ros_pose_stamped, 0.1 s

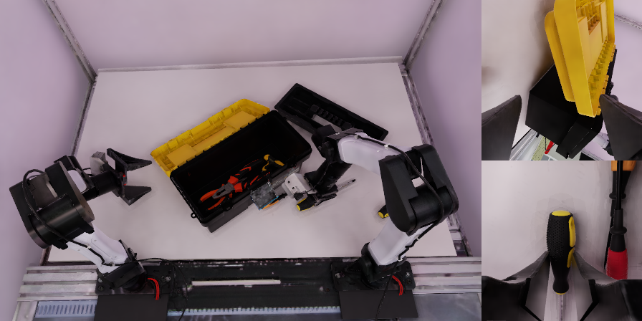R 213 -177 24, -23 43 -87, 88 47 -1, 26. L 277 297 74, 60 -67 -43, 44 -17 88, 88. Camera -199 -9 956, 51 3 -86, -1 -100 -4
right_pose: {position: {x: 0.2126, y: -0.1773, z: 0.0238}, orientation: {x: -0.499, y: -0.829, z: -0.126, w: 0.217}}
right_gripper: {position: 0.0264}
left_pose: {position: {x: 0.2773, y: 0.2971, z: 0.0738}, orientation: {x: 0.753, y: 0.385, z: 0.136, w: 0.515}}
left_gripper: {position: 0.0879}

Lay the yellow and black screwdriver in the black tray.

right_pose: {position: {x: 0.2118, y: -0.1770, z: 0.0613}, orientation: {x: -0.502, y: -0.827, z: -0.123, w: 0.222}}
right_gripper: {position: 0.0000}
left_pose: {position: {x: 0.2774, y: 0.2972, z: 0.0736}, orientation: {x: 0.754, y: 0.385, z: 0.136, w: 0.515}}
left_gripper: {position: 0.0883}
